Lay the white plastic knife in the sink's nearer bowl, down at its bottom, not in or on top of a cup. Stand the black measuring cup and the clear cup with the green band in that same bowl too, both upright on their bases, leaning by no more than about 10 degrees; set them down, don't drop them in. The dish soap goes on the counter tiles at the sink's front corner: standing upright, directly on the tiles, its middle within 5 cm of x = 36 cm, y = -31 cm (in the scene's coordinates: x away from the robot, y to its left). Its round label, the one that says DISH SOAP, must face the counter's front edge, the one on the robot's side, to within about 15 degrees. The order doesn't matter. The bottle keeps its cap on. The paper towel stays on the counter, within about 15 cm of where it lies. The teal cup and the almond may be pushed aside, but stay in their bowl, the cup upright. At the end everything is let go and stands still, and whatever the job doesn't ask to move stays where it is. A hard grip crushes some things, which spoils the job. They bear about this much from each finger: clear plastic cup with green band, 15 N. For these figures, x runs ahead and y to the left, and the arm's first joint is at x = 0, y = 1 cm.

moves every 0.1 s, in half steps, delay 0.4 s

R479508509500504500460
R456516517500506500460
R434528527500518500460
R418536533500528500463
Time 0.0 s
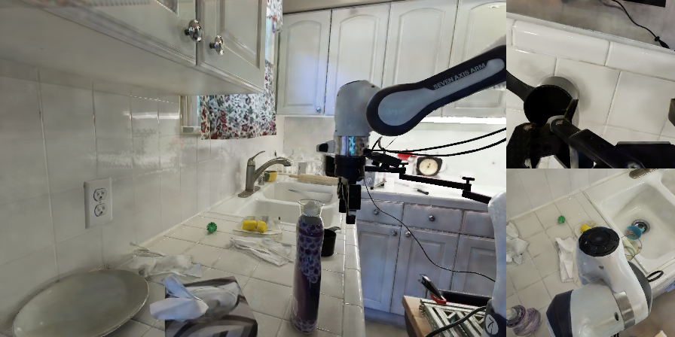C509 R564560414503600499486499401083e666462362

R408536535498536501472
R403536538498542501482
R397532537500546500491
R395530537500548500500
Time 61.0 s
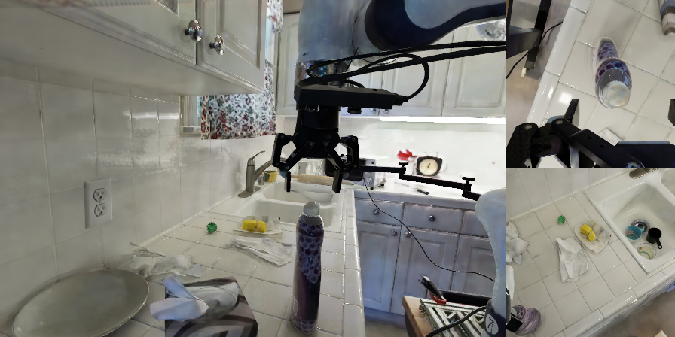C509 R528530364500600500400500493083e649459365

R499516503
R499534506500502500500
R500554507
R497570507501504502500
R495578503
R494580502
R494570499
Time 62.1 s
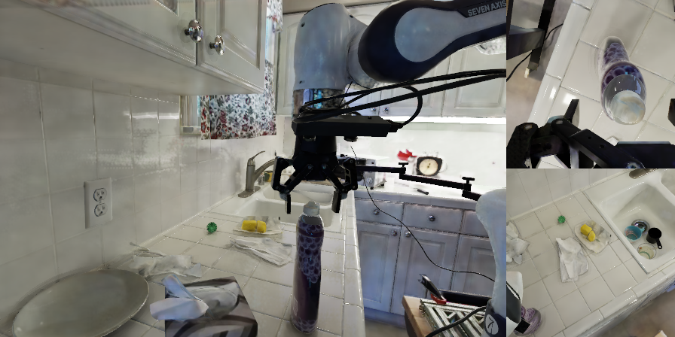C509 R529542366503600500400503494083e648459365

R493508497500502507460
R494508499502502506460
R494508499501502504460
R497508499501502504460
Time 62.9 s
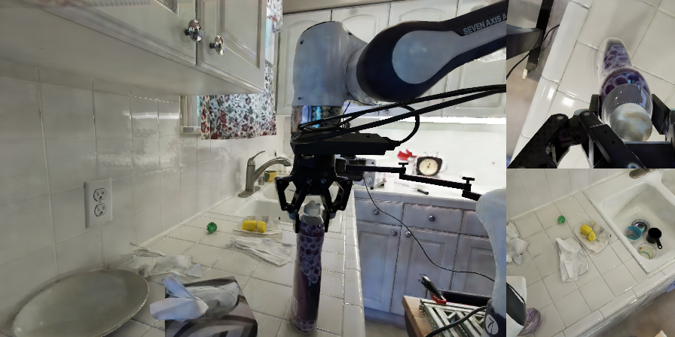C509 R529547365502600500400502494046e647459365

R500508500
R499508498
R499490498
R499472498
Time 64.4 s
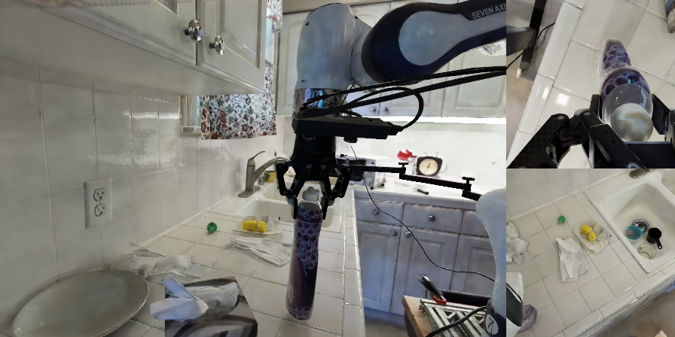C509 R528540365499600500400499494046e649459365

hold
hold
hold
hold
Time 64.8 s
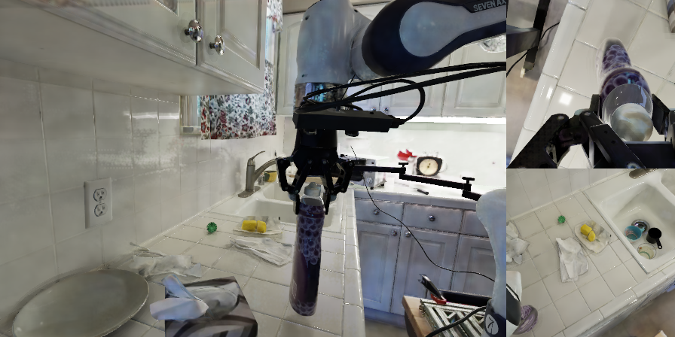C509 R529538365500600500400500494046e649459365

R505490511
R509478521
R518468545
R527462566
R535466585
R539470594500496500490
R542478599502498499490
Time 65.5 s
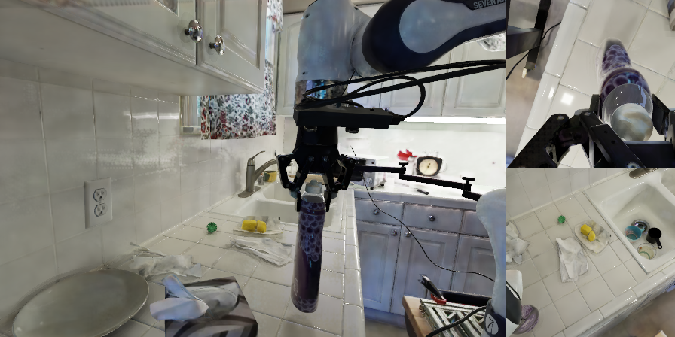C509 R529536367500600500400500496046e650459365

R542484599503500501490
R541490598503502501490
R543496596503504501490
R546500597503506501490
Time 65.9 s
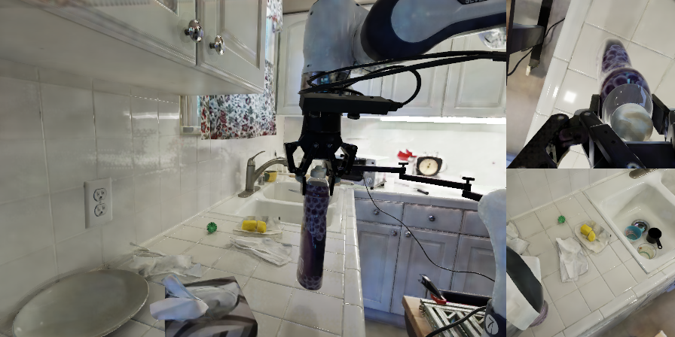C509 R534531377500600499400500498046e654459365

R546504597503506501490
R546506597503506501490
R546506597502506499490
R546508597502506499490
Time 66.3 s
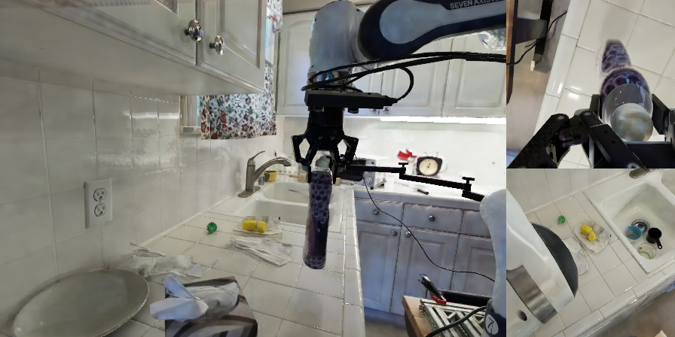C509 R539528391500600499400500503046e657460365

R546508597502506499490
R544510595502506499490
R544512595502506499490
R544512595503506501490
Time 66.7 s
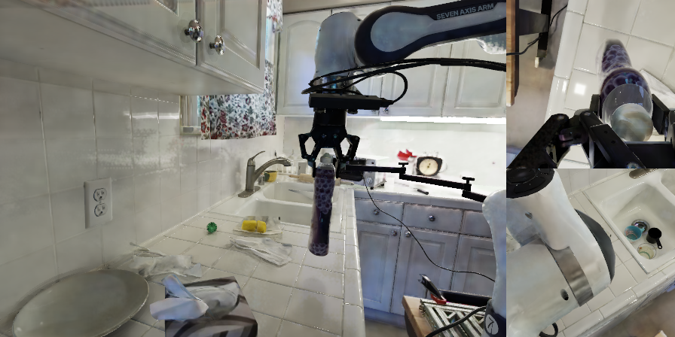C509 R545528404500600499401500510046e659461365

R541512598503506501490
R539514599503506501490
R535516599503506501490
R530518603504506499490
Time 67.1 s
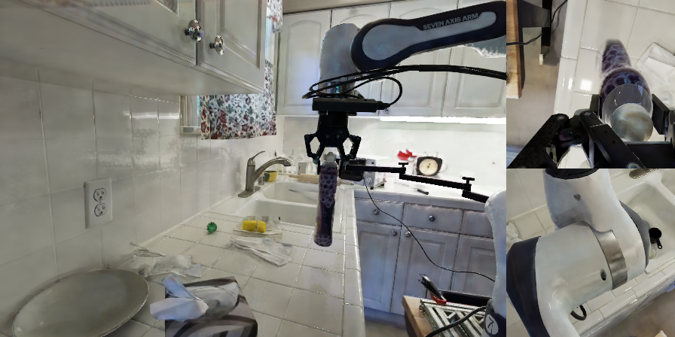C509 R552528418500600499402500517046e660461365

R526520608504506499490
R523522610504506499490
R521524614504504499490
R521528614
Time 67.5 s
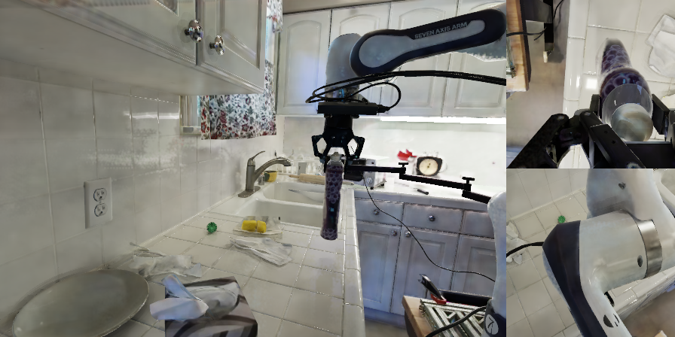C509 R559529430500600498403501524046e660461365

R521530614506498498490
R519538608506496498490
R515542598506494498490
R509538578505494497490
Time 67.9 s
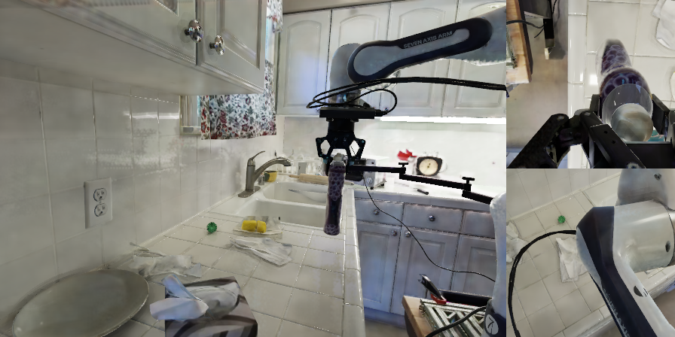C509 R565531442499600498405500530046e658460366

R503540558505494497490
R496542544505494497490
R493542533504492499490
R493542529504492499490
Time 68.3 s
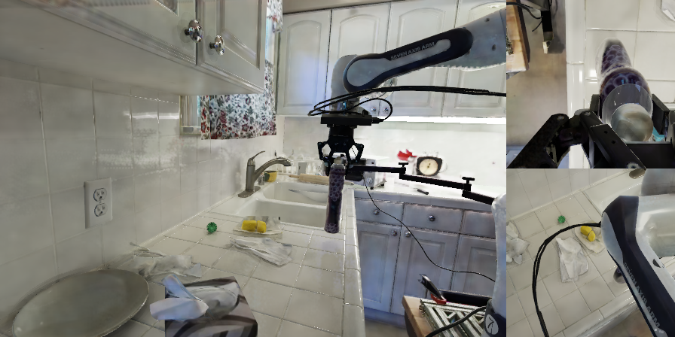C509 R569536455499600498405500532046e654460369

R497536524504492499490
R497534521506492501490
R498532518504492502490
R497534517504494502490
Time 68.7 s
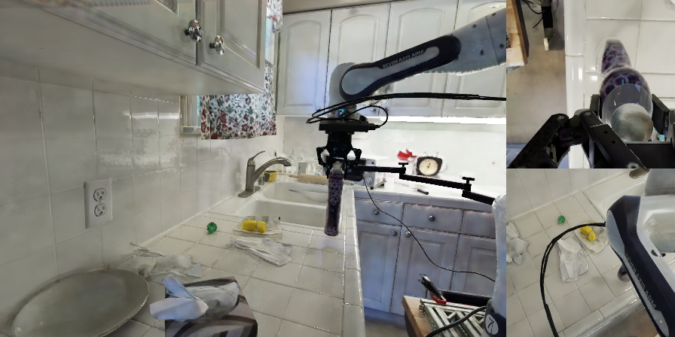C509 R570539458500600498405501532046e651459371

R497534517503494501490
R497532517503494501490
R497528517503494501490
R496522515504494502490
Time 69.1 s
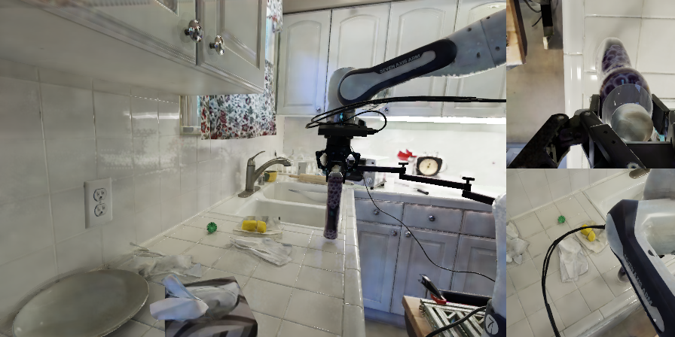C509 R570542459501600498405501532046e650459371

R496518515504492502490
R496516515504492502490
R496514515504492502490
R496514515504494502490
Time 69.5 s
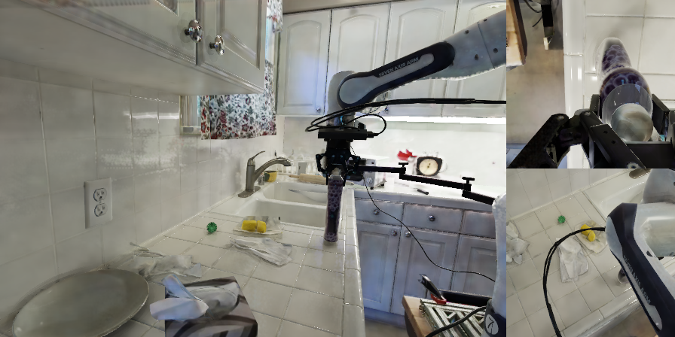C509 R570545459501600498405502532046e649459372

R496514512503494501490
R498510508
R498506504
R497502502
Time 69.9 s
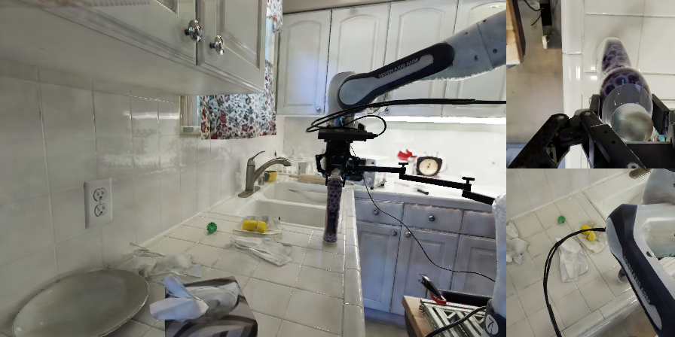C509 R570546460500600499405501531046e649459372

R497504502
R498502501
hold
hold
